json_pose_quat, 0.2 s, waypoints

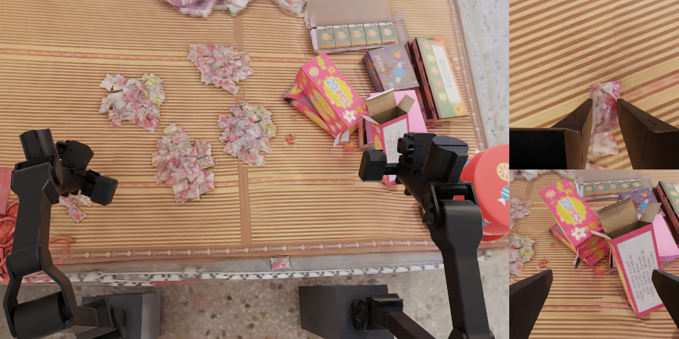R 350 -307 254, 73 1 -69, 1 -100 -1, 86. L 344 372 52, 31 -14 -94, -37 -93 2, 19. Camera 83 90 1012, 28 -12 -95, -3 -99 12
{"right": {"position": [0.350, -0.307, 0.254], "rotation": [0.006, -0.919, -0.003, -0.395], "gripper": 0.086}, "left": {"position": [0.344, 0.372, 0.052], "rotation": [0.042, 0.968, -0.185, 0.166], "gripper": 0.019}}

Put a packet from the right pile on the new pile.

{"right": {"position": [0.350, -0.307, 0.255], "rotation": [0.006, -0.918, -0.003, -0.396]}, "left": {"position": [0.339, 0.389, 0.032], "rotation": [0.036, 0.973, -0.153, 0.167], "gripper": 0.015}}
